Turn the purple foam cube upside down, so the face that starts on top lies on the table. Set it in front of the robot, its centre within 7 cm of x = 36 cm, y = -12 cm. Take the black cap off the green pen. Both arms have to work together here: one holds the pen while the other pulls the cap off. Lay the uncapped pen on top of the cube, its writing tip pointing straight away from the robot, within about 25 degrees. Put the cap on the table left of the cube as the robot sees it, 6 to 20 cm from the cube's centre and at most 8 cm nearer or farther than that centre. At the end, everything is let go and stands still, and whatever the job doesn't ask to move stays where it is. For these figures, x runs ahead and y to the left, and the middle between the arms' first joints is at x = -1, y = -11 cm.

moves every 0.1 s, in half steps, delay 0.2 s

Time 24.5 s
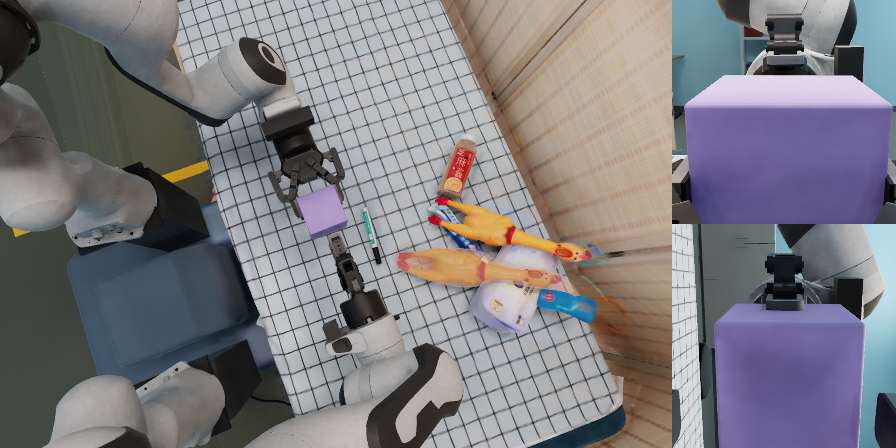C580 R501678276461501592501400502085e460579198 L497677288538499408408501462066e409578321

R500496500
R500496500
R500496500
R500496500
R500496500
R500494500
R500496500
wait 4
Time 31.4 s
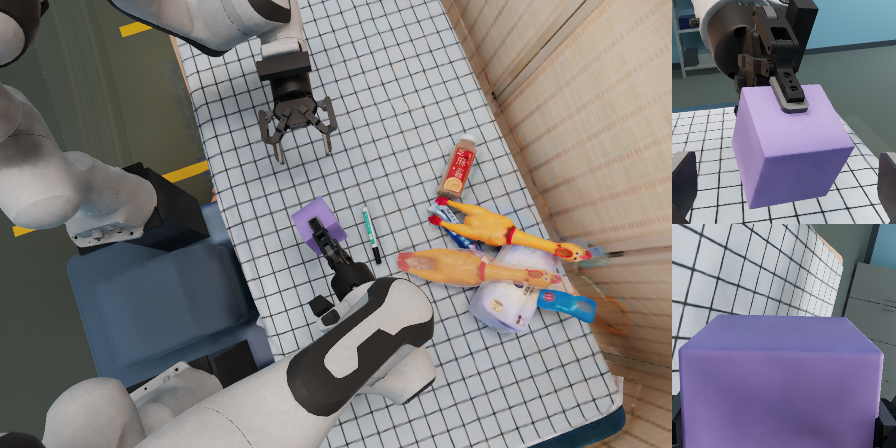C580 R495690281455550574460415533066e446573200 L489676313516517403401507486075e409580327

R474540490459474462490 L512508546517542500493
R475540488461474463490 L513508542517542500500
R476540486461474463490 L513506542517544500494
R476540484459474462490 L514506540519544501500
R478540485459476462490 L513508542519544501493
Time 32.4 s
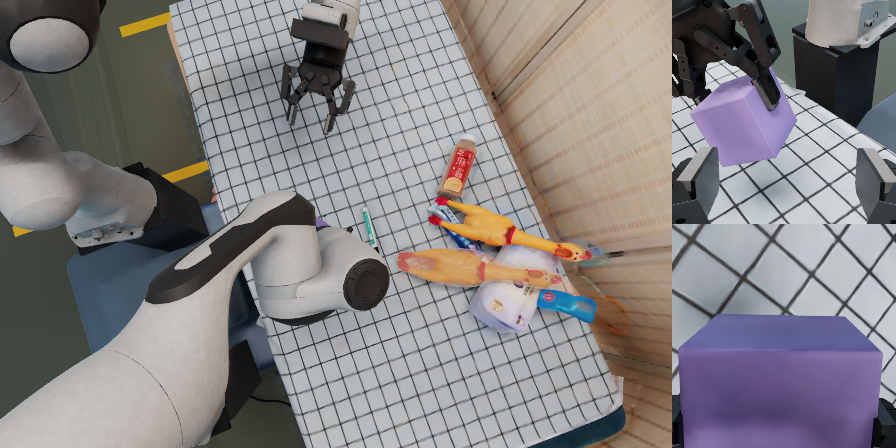C580 R489703281474592530421462548065e437571203 L490676329475543414405506531059e419587331

R486544492465476464490 L512506546518544499493
R487550495467478465490 L512508546517542500500
R491562496476482475490 L511508537511534500492
R494570500483486484490 L509508525506526500500
R499572502488490493490 L508508518502520501500
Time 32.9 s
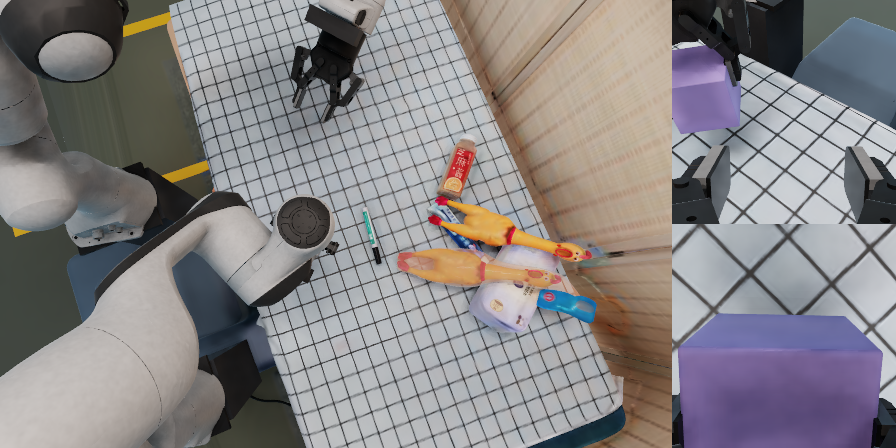C580 R486709279497600504409495542065e436572205 L491675337456556430416501554051e424591331

R504562501491492496490 L503508514499516502500
R505556504494492498490 L502506512499512502500
R507548505496494499490 L501506507497510501500
R509542506496494499490 L500506504497510501500
R507540505496494499490 L500506504497510503500
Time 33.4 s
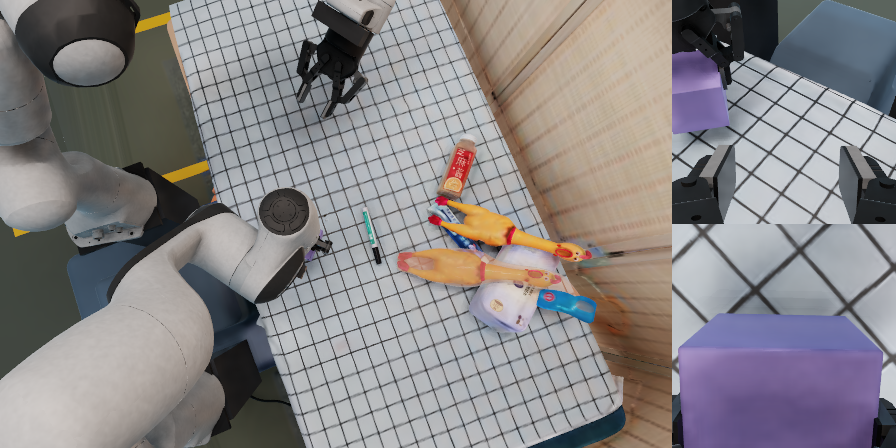C580 R485717278500600501408499540065e440574209 L492675339453558434418500558047e427593332

R507540505496494499490 L500506504497510503500
R506536507496494500490 L503506503497508501500
R504536506496494500490 L503506503
R506534507496494500490
R507530509
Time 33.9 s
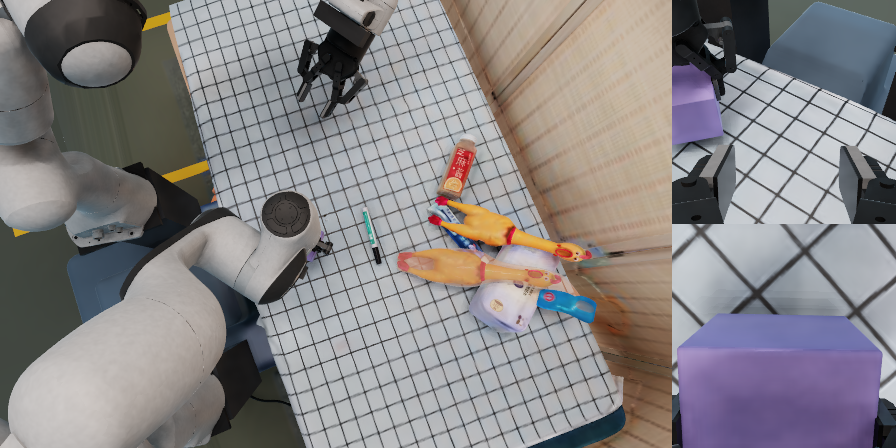C580 R485721278499600500408499540066e442575211 L492676339450557435421500561047e428595332

R507526509 L500496500
R507524509 L498496499
R506522511 L498496499
R508520512
R508520512
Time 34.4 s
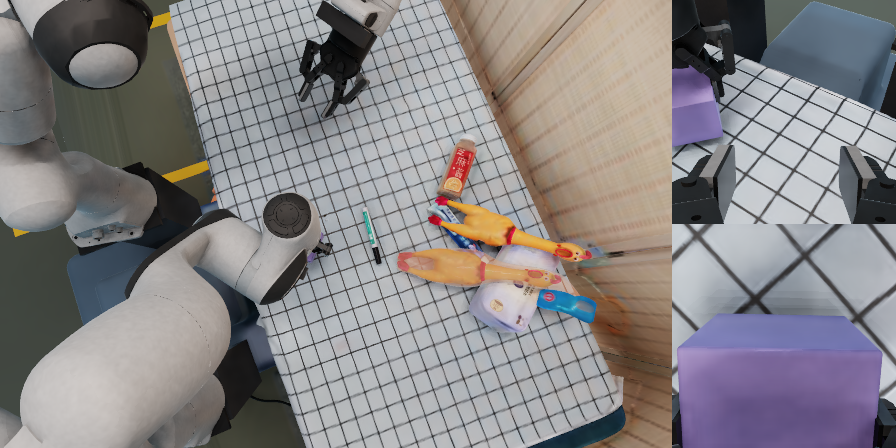C580 R485722277499600500408499540066e443575212 L493676339450557435421500561047e429596332

R507520509
R505516509
R503510503
hold
R500496500
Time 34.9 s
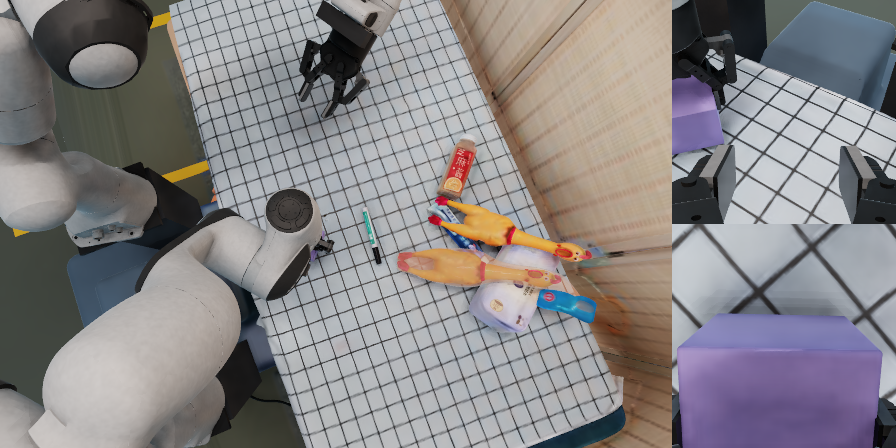C580 R486725279499600498407500538066e446577214 L493676339450557435421500561047e429596332

R501492498
R499492497
R499492497
R497494497
R497494497
R499494497 L496502499
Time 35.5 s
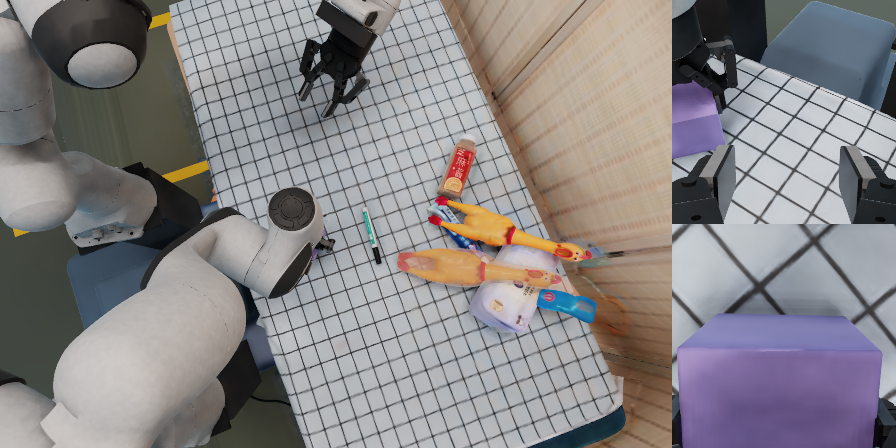C580 R486725279499600498407500537066e447577215 L493676339450557435421500561047e429595332

R500494496
R500494496
R500494496
R498494495
R498496495
R496498494
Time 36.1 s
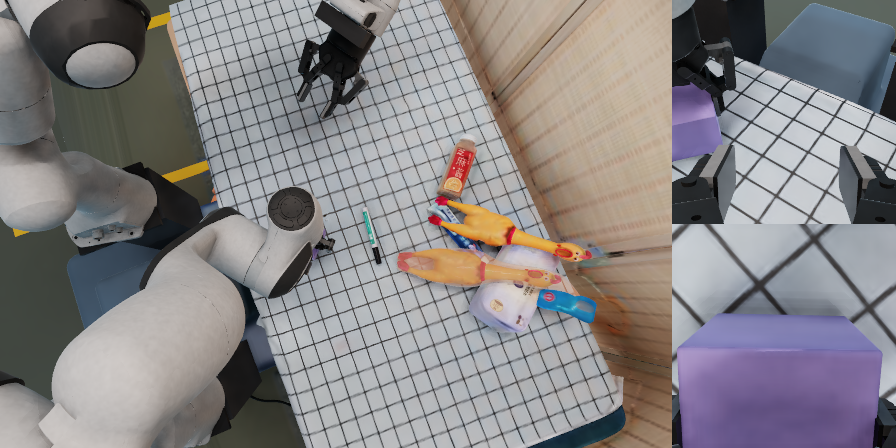C580 R486725280500600499407500537066e446577215 L492676339449557435421500561047e428595332

R496500494
R496500494
R497500497
hold
hold
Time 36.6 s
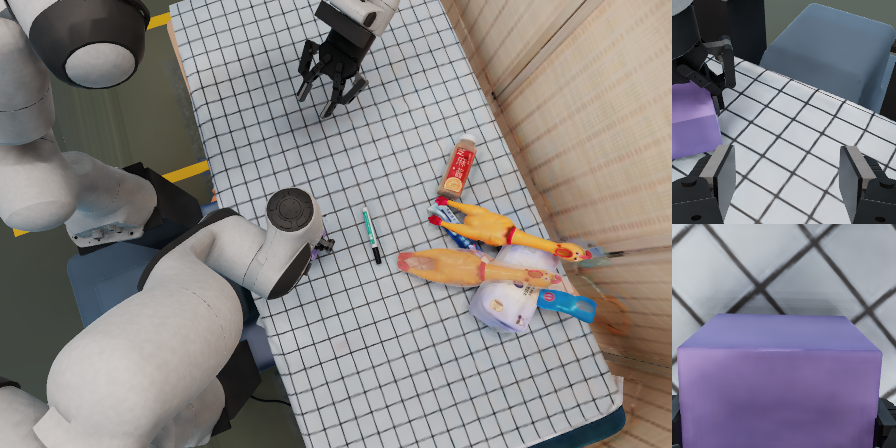C580 R486724279500600499407500537066e446577214 L492676339449557435421500561047e428595332

hold
R500500500500502500519
R500500500500502500519
R500500500500500500519
R500500500500500500515
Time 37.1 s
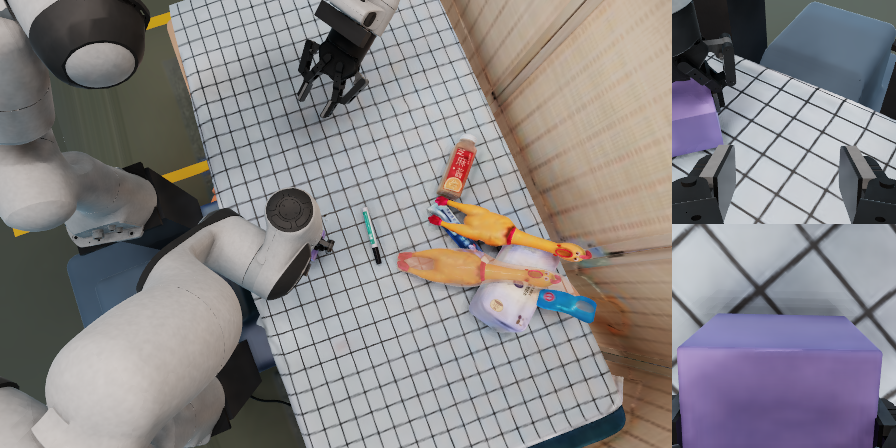C580 R486724279500600498407500538070e446577214 L492676339450557435421500561047e428595332

hold
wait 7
R500492500
R500484500
R500454500
R500428500
